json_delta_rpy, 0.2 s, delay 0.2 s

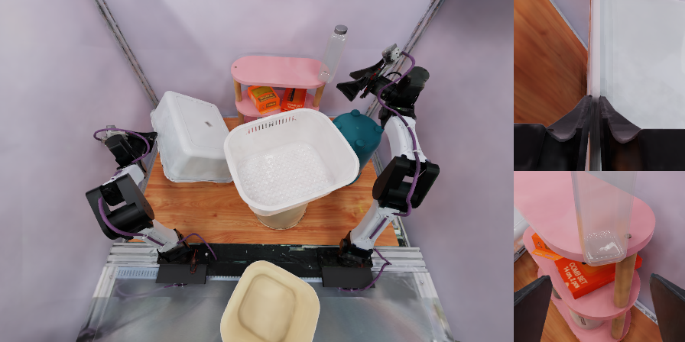R 539 -293 401, 67 73 9, 74 -67 -1, 85. L 445 470 209, 97 12 -21, 24 -52 82, 8. Camera -112 11 859, 51 2 -86, 2 -100 -2

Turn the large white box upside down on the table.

{"left": {"position": {"x": -0.3, "y": -5.1, "z": -51.4}, "rotation": {"roll": -6.7, "pitch": -0.2, "yaw": 0.0}, "grip": 0.00}}
